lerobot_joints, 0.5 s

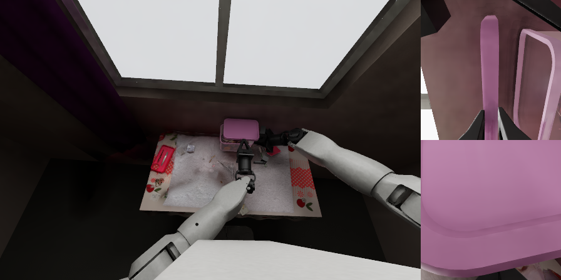R joints -34 -46 69 70 -30 2 40, 569 -174 79, 21 74 -64, 97 -26 1, 0. L joints 3 5 -49 -75 -68 42 -24, 534 -102 153, 100 -6 0, -1 -1 -100, 12. Torso joints -170. Base. Head 0 62. Camera 160 60 878, 47 0 -88, 1 -100 1
{"right_j1.pos": -34.1, "right_j2.pos": -45.6, "right_j3.pos": 68.5, "right_j4.pos": 70.3, "right_j5.pos": -29.9, "right_j6.pos": 2.4, "right_j7.pos": 39.5, "right_grip.pos": 0, "left_j1.pos": 2.7, "left_j2.pos": 4.6, "left_j3.pos": -49.1, "left_j4.pos": -74.6, "left_j5.pos": -68.2, "left_j6.pos": 41.8, "left_j7.pos": -23.7, "left_grip.pos": 13, "t1.pos": -169.8, "forward.pos": 0.0, "left.pos": 0.0, "turn_left.pos": 0.0, "pan.pos": 0.0, "tilt.pos": 61.7}

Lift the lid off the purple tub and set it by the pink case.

{"right_j1.pos": -34.1, "right_j2.pos": -45.4, "right_j3.pos": 68.6, "right_j4.pos": 70.3, "right_j5.pos": -29.9, "right_j6.pos": 2.5, "right_j7.pos": 39.5, "right_grip.pos": 0, "left_j1.pos": 2.4, "left_j2.pos": 4.8, "left_j3.pos": -48.9, "left_j4.pos": -74.8, "left_j5.pos": -68.8, "left_j6.pos": 41.8, "left_j7.pos": -23.4, "left_grip.pos": 0, "t1.pos": -169.8, "forward.pos": -0.2, "left.pos": 0.2, "turn_left.pos": 0.0, "pan.pos": 0.0, "tilt.pos": 61.6}
